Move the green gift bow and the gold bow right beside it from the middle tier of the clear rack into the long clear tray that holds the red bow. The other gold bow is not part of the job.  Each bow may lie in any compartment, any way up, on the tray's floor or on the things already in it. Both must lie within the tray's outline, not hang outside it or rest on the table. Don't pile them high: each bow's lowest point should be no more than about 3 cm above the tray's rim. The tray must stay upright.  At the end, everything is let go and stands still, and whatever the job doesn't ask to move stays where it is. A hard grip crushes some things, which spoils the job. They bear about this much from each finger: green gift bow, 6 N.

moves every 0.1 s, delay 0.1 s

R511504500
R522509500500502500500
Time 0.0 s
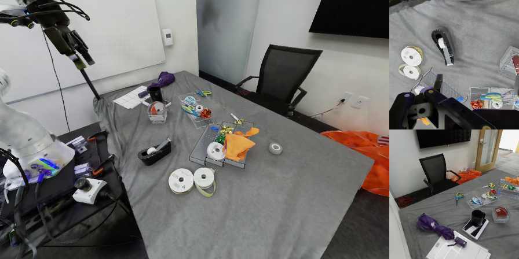C542 R410539375525597492472515595088e291479318

R536514501501503500500
R546518499500504500500
R552519498500505501500
R541514498499504501500
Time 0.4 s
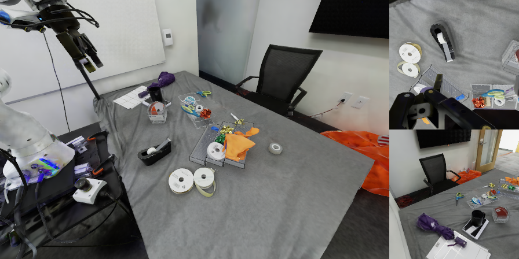C542 R419543376525596493474513596088e296473322

R542512499500504501500
R545512499500503500500
R550513499500504500500
R542511498500503500500
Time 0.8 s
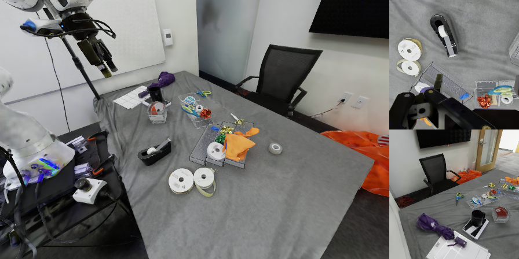C542 R430548376524597493477512596088e306465328

R544513498500504500500
R546514499500504500500
R551515498500505500500
R543512498499504500500
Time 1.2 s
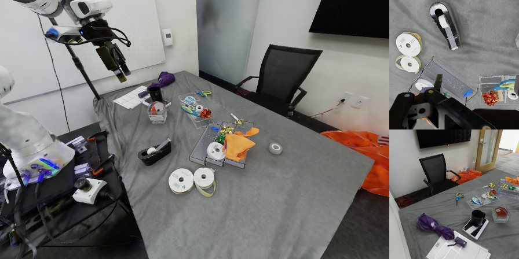C542 R440552376523597494480511597088e317460334

R545513499499504500500
R547514499499504499500
R551515499500505499500
R543513498500504499500
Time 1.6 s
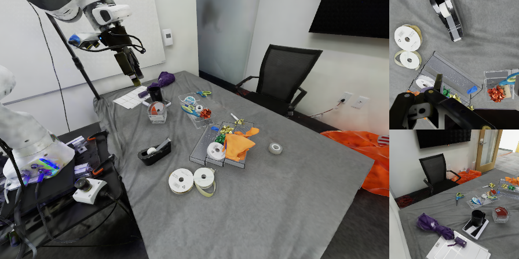C542 R451556376522597493482511598088e330456339

R545514498500504499500
R547514499500505499500
R551515499500505499500
R544512498499504499500
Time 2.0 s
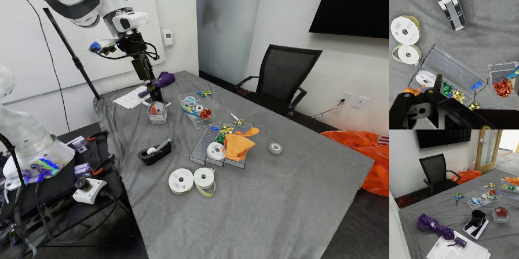C542 R462561377522597493486510598088e342455343

R546514498499504499479
R548515498499504499479
R552516499500505499483
R543513498500504499493
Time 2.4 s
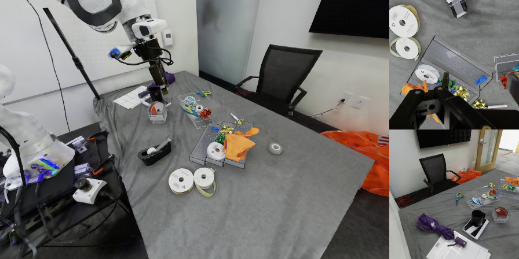C542 R474565377521597493489510599066e355456346

R545514498500504499500
R547514499500504499500
R551515500500505498500
R543512500500504498500
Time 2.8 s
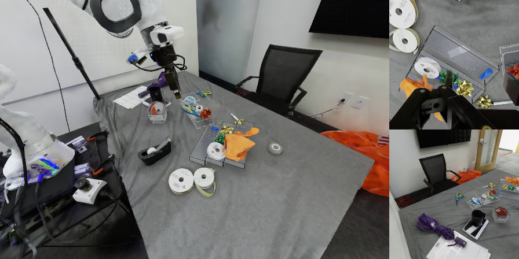C542 R485570376521598492491510599066e366459349

R545514500500505499500
R546515499501505499500
R551516499501505499500
R542514499501504499500
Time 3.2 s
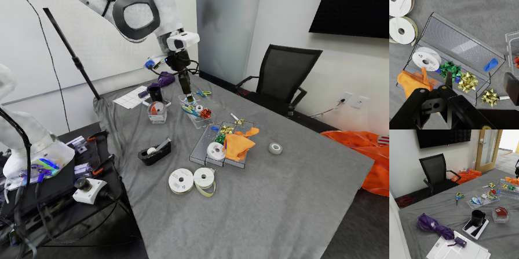C542 R496574376521597491495510599066e377463352

R543517500501505499500
R544519501502505500500
R547520501502505500500
R540517501502505500500
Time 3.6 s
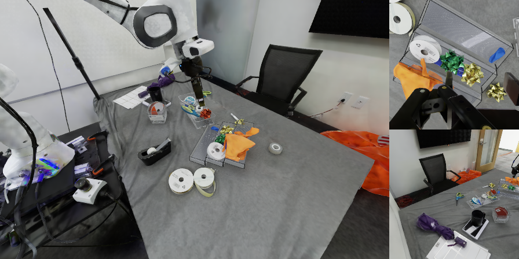C542 R507580376521597491498509600067e387469354

R539521500501505500500
R538523500501505500500
R538525500501505501500
R532520500502505501500
